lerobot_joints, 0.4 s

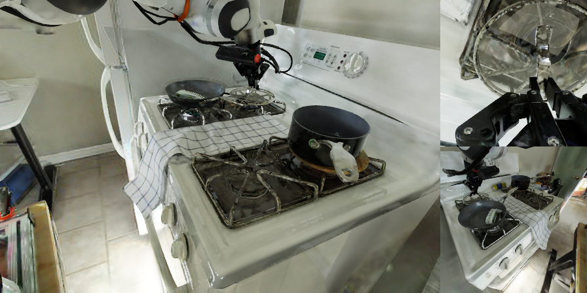R joints 26 47 -17 -64 14 132 -8, 828 230 95, 36 10 -93, -28 96 -1, 16. Camera 224 -375 348, 52 67 -53, 81 -59 4
{"j1.pos": 26.0, "j2.pos": 46.8, "j3.pos": -16.6, "j4.pos": -63.9, "j5.pos": 14.3, "j6.pos": 132.3, "j7.pos": -7.9, "grip.pos": 18}

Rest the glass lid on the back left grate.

{"j1.pos": 26.4, "j2.pos": 46.2, "j3.pos": -16.8, "j4.pos": -65.1, "j5.pos": 14.7, "j6.pos": 132.1, "j7.pos": -7.8, "grip.pos": 0}
